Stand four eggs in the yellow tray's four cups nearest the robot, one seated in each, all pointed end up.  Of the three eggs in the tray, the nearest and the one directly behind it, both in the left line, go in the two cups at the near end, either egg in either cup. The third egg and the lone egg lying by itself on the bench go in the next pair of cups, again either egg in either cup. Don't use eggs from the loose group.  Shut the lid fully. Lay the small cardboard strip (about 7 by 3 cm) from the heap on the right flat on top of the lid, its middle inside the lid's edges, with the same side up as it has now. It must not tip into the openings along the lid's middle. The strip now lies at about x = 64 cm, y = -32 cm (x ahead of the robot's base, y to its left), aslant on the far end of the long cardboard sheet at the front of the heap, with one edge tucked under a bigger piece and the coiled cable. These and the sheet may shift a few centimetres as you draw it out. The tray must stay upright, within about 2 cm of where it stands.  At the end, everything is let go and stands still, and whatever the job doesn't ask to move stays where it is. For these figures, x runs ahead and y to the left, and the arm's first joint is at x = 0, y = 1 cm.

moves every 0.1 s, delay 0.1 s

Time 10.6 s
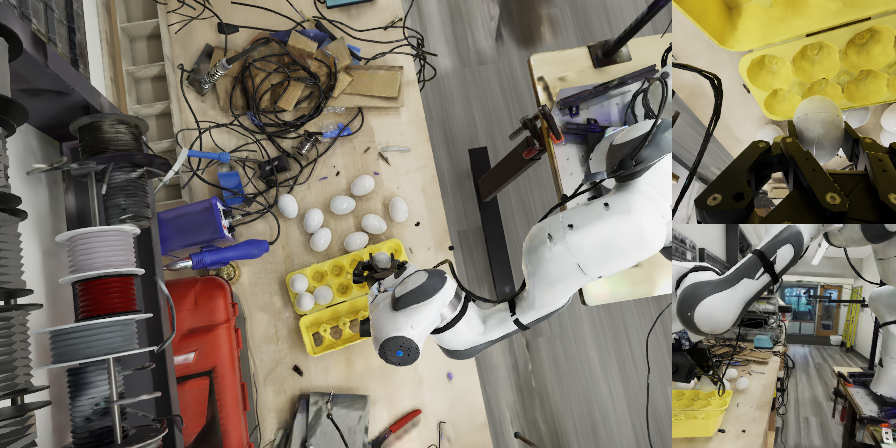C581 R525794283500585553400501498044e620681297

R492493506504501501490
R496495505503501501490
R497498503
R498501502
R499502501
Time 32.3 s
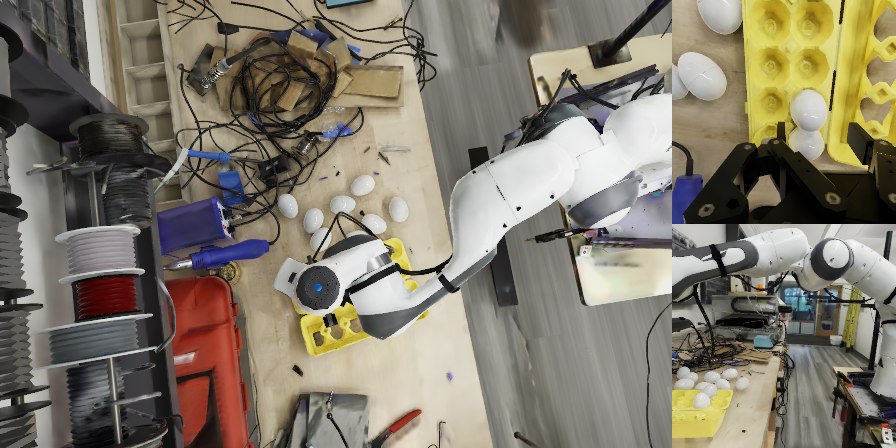C581 R492792260500600499533499406062e599705313

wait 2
R500498501
R500498501
R500498501
R500513501
R500529501
R499536501
R497538501
R496531500
R496523500
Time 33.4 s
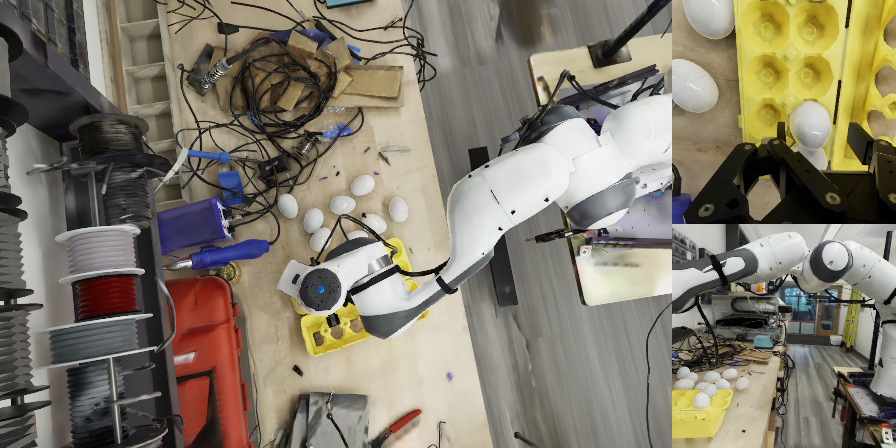C581 R493800261501600499533499406062e599707313

R495514500
R495508500
R494505500
R494505500
R495505500
R495505500
R495505500
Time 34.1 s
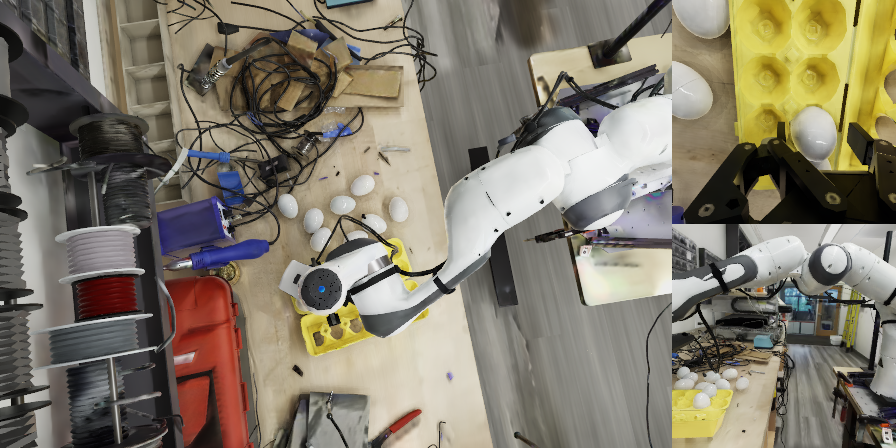C581 R493804261500600499533499406062e598709313

R496504499
R497502498499500500468
R497500498499500500468
R497499498499500500470
R498499498500500500480
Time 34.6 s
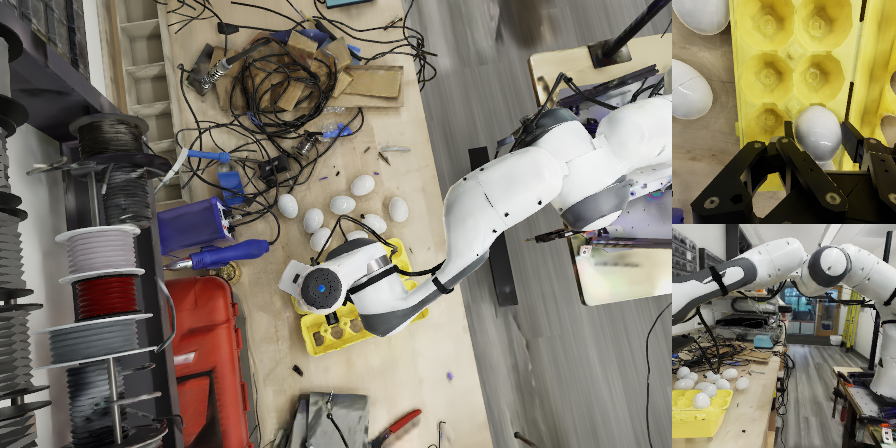C581 R492805261499600499533499406047e598710313

R500499499500500500486
R501499499500500499487
R502499500500500499487
R502499501
R502500501
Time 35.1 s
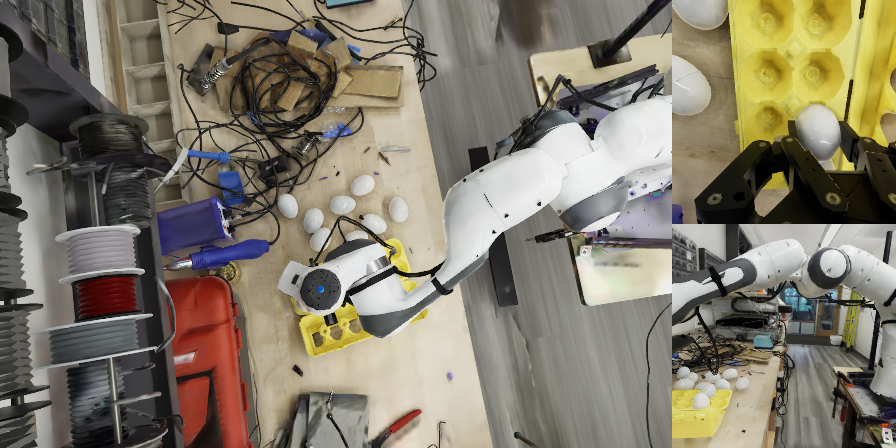C581 R492805260499600499533499406043e598711312

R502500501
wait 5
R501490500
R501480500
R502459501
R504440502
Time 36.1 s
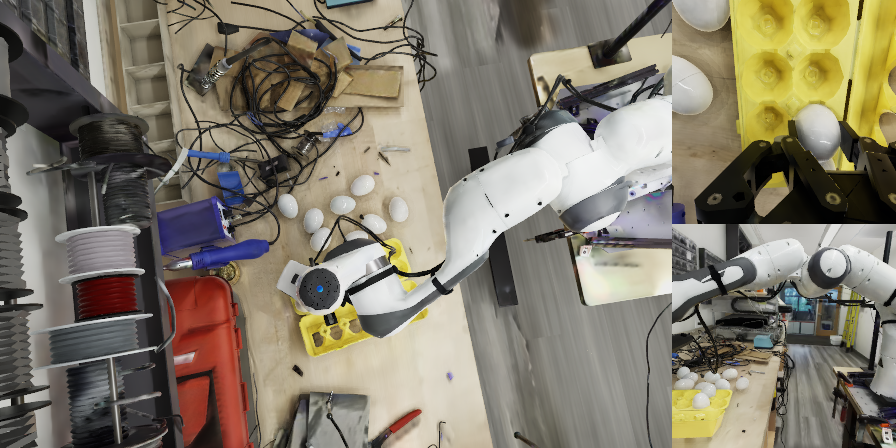C581 R492803261499600499533499405043e598709312

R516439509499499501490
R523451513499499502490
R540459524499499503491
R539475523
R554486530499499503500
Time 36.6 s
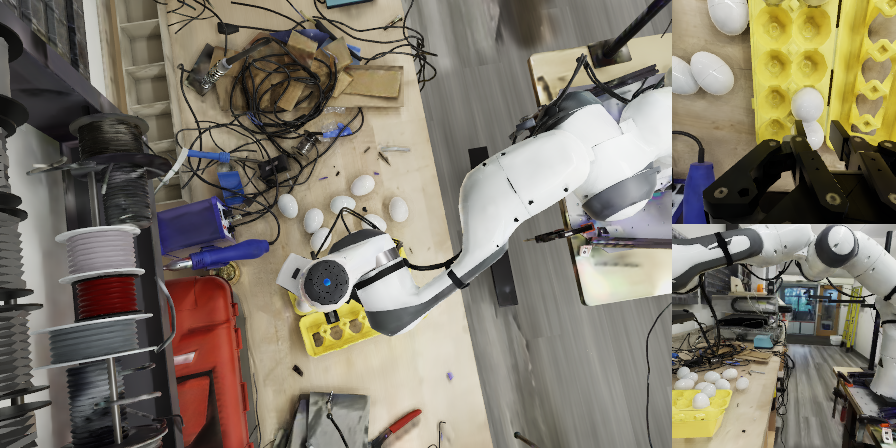C581 R493785262496600497533499406030e601695315

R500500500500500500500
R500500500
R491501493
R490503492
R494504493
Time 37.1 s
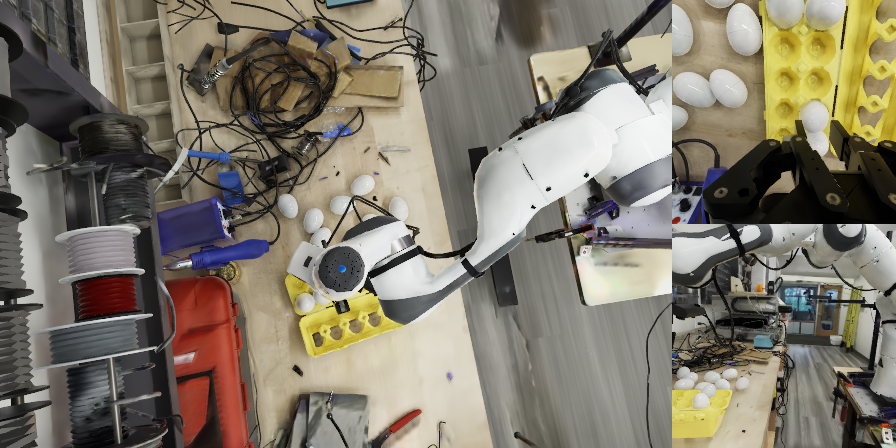C581 R496782267495600498532500405030e605685318

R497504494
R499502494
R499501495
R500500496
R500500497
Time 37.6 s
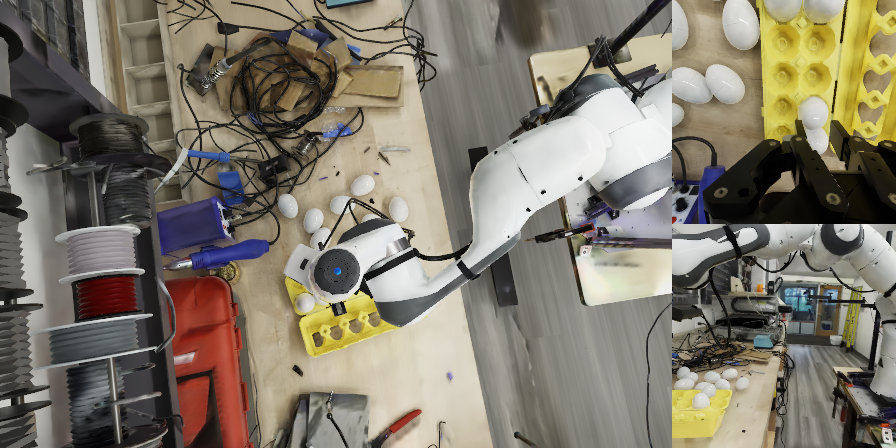C581 R495783265495600498532499405030e604688318

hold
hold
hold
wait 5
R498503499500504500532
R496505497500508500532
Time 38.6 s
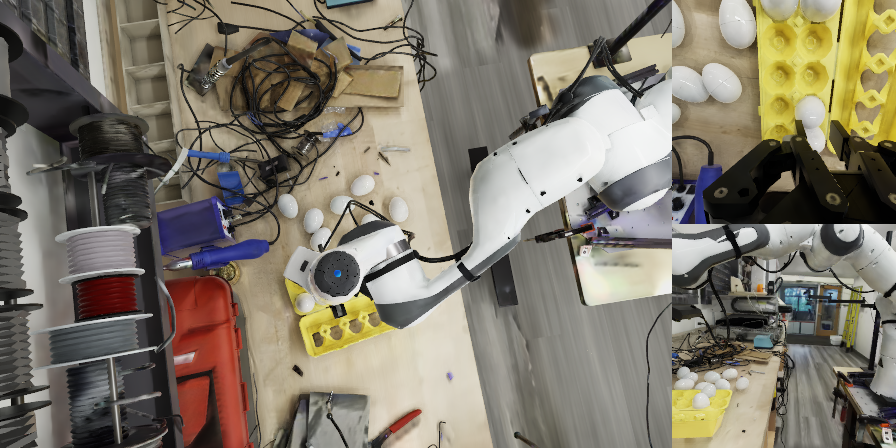C581 R495783265495600497533499405031e604689317

R492514492500516499530
R489521487500522498521
R489526486500519498512
R489528486500515499500
R490520490500509500500
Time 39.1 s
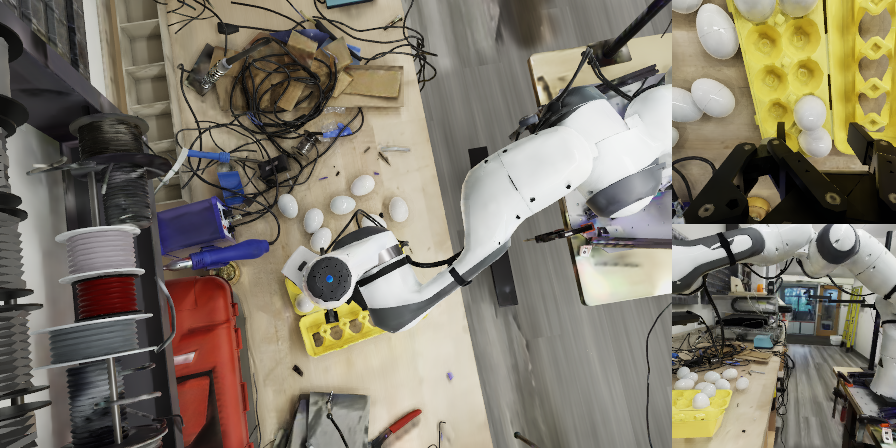C581 R494788263498600498515498401062e602695315

R492510494500506500500
R494502496500504500500
R496497497
R498497497
R499498497
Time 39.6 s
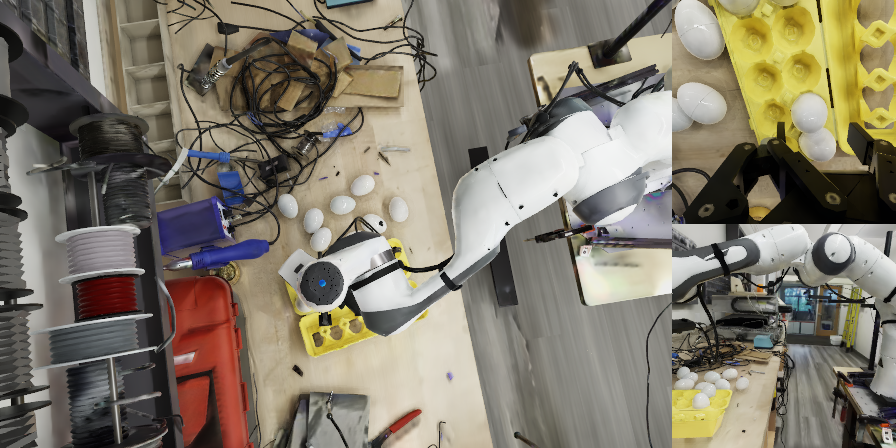C581 R492792261498600497509497400062e600702314

R500500497
hold
hold
hold
R499500502
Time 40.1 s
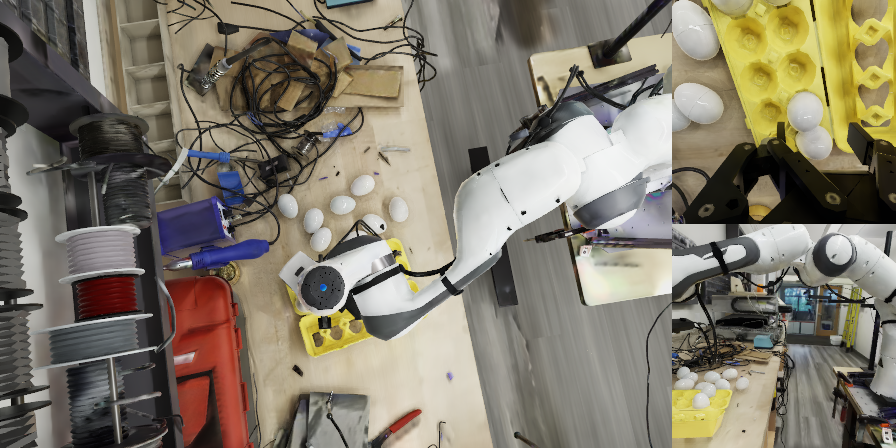C581 R492792260498600498508498400062e600702312

hold
hold
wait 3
R500515500
R498531499
R498537499
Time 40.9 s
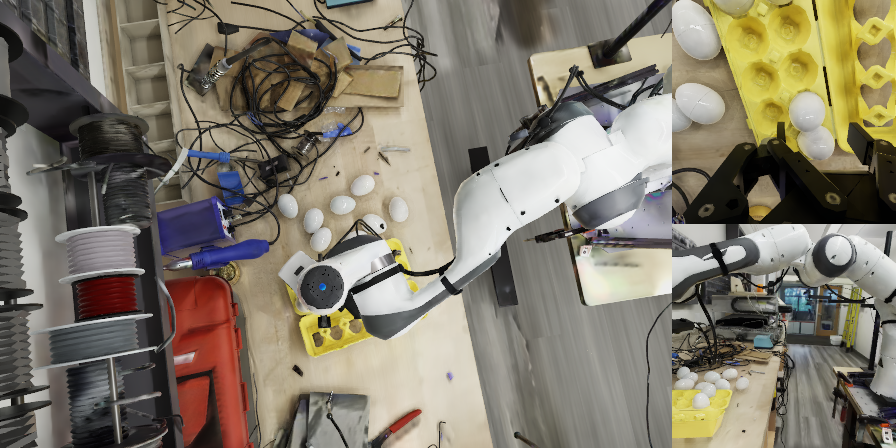C581 R492793261498600498508498400062e600703312

R495537498
R494528497
R495518497499499503500
R495508497499499503500
R495501498500499503500
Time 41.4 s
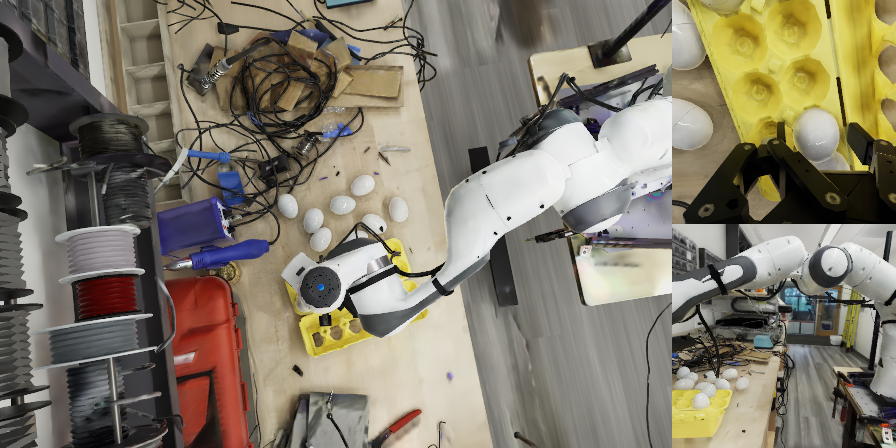C581 R493805261500600498507498400062e599709312

R496499498
R496499498
R497499498
R497499498
R498500499
hold
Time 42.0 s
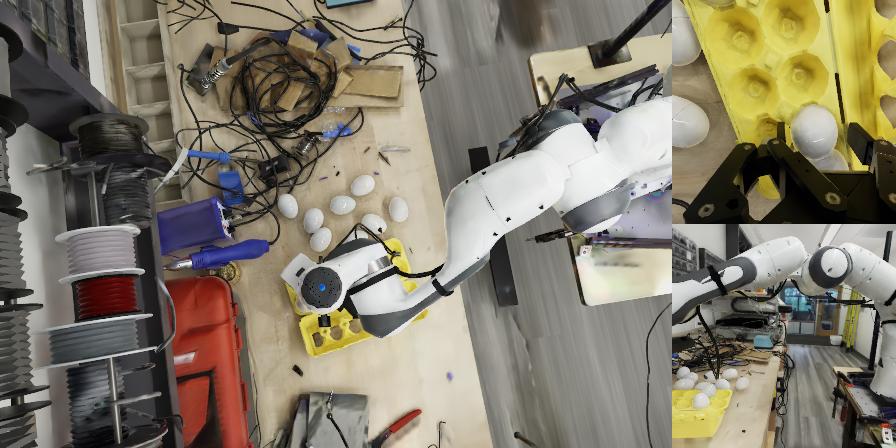C581 R492805260498600497508498400062e599710312

R500500502501499501468
R501501502501499500468
R501501503500499500470
R502500502500499500480
R502500502500499500486
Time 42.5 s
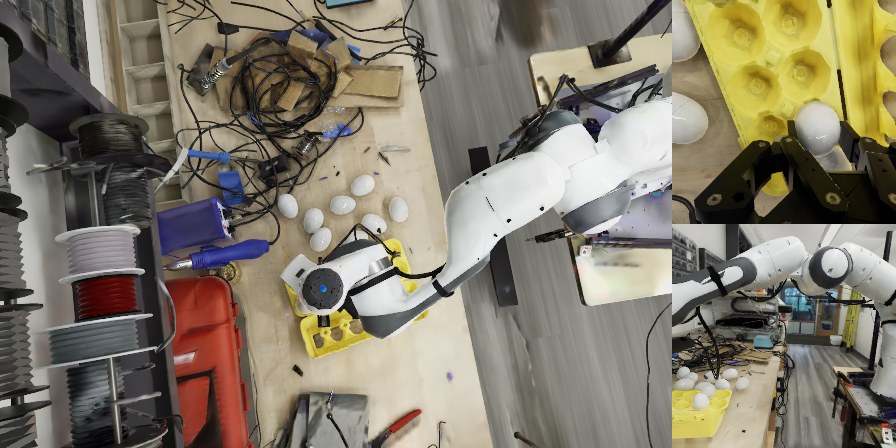C581 R491805260497600498508498400044e599710311

R502500502500499500486
R502500502500499500486
R502500502
R502500502
R502500502
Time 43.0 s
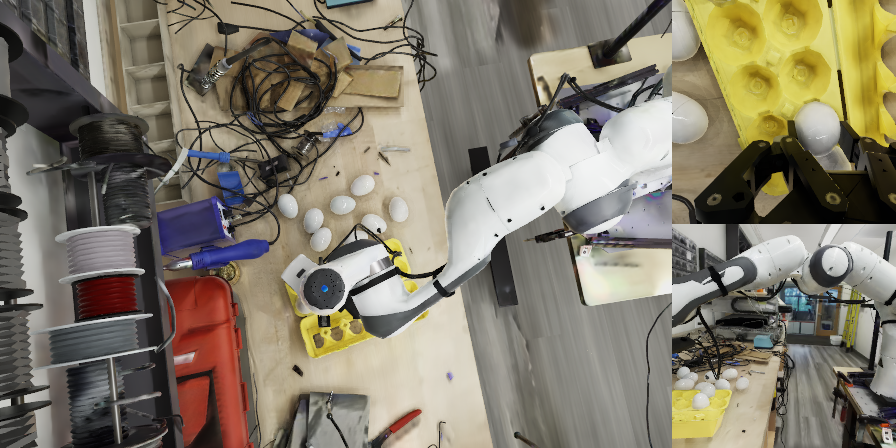C581 R491805260496600498508498400044e599709311

R502500502
R502500502
hold
hold
hold
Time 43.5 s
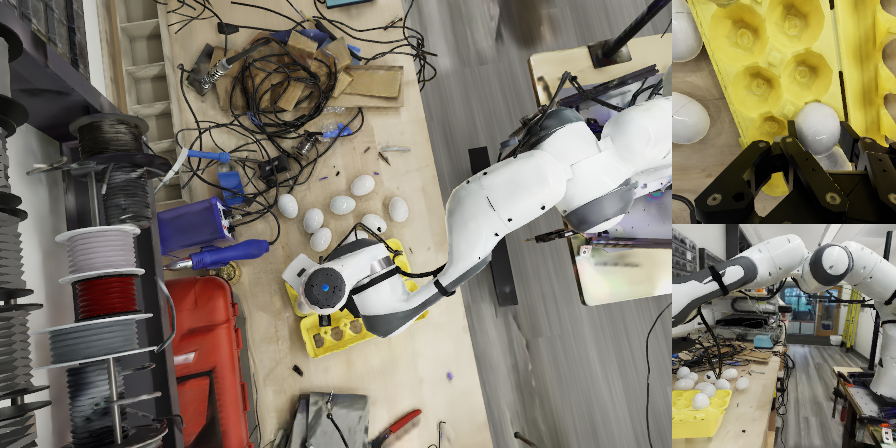C581 R491805260497600498509498400044e599708312

hold
R501491500
R501482500
R502460500
R504440500
R517436507501500501490
R522448509
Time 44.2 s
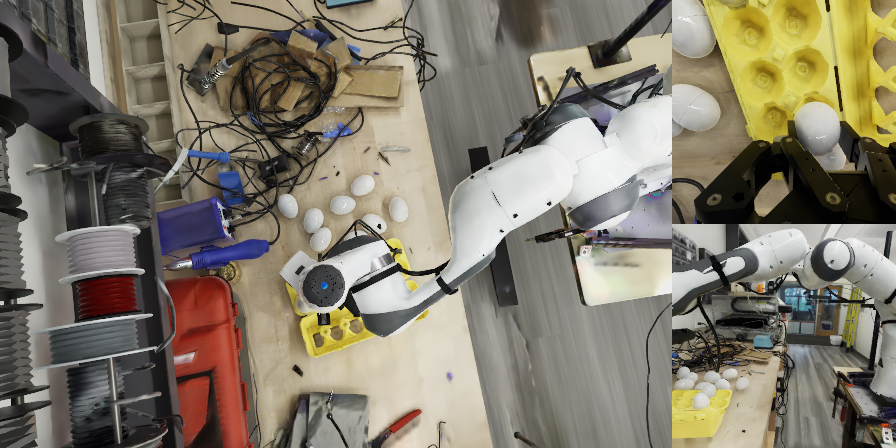C581 R491796261496600498509498400044e600703313

R538455518502500502490
R552471527503499504490
R546482524503500504490
R560491533503500505490
R568496539504501507490
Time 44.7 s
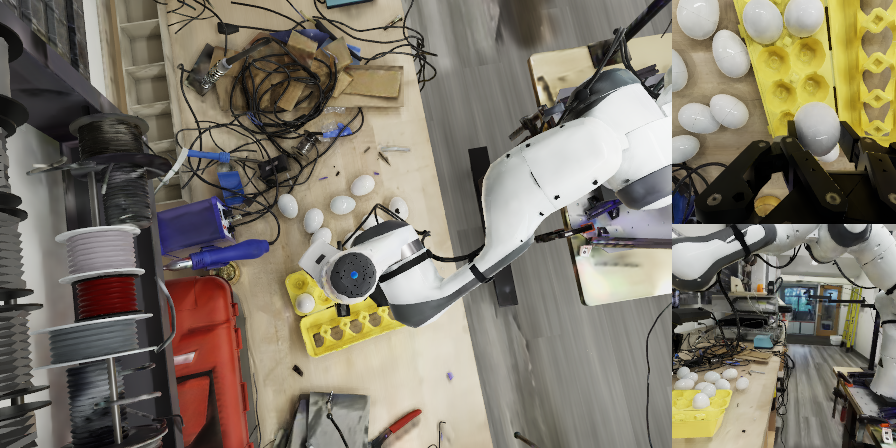C581 R502784268493600500512501401044e609680317

R575496546504502509490
R576498547504502509490
R575502546504502508490
R556507534502503507490
R537510522501503506490
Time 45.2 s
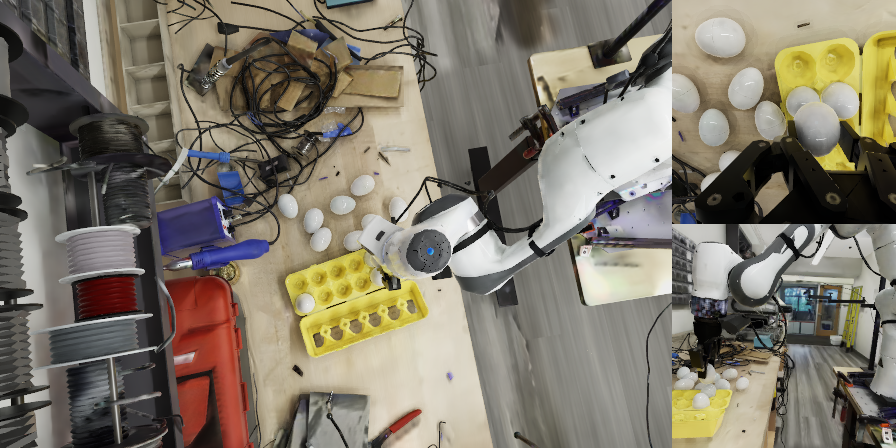C581 R526788283486599506515508402044e624661323

R516504509500504505490
R501498501499504505490
R492492496499504505490
R487489495499504505490
R486489494499504504490
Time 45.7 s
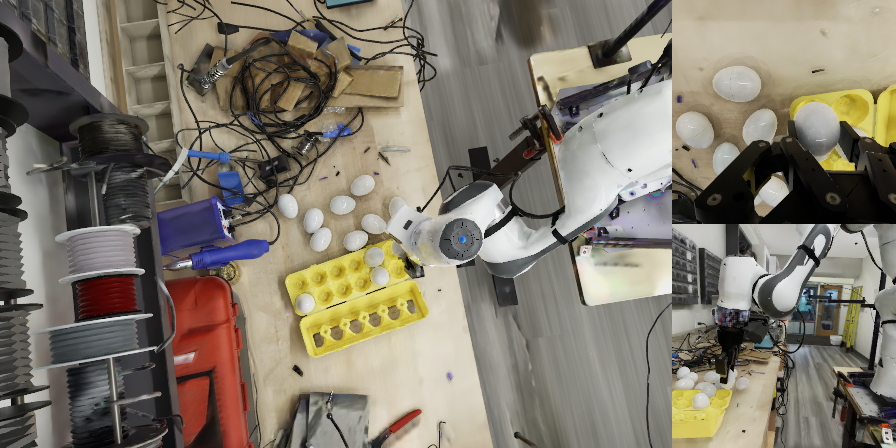C581 R536792288485599507516510402044e630657325

R486489494499504504490
R488491495499503503490
R490494496499502502490
R493497497
R495500499
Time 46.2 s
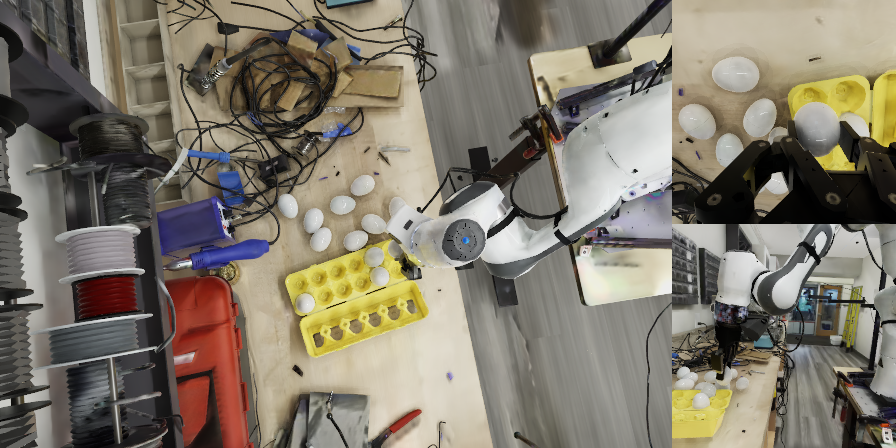C581 R534789287481598507512509401044e631656324

R498502499
R499503499
R500504499
R500504499
R500504499
R499503499
R499502499
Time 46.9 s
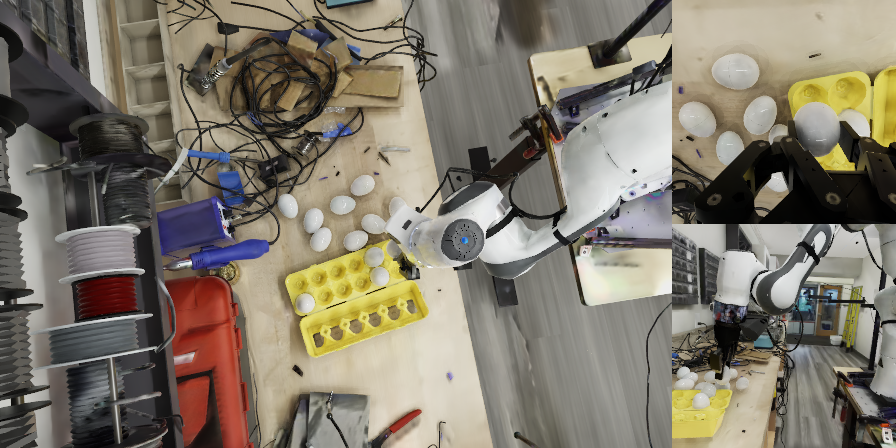C581 R533789287481598507512509401044e630657324

hold
hold
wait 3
R501509500
R501519501
R501527501
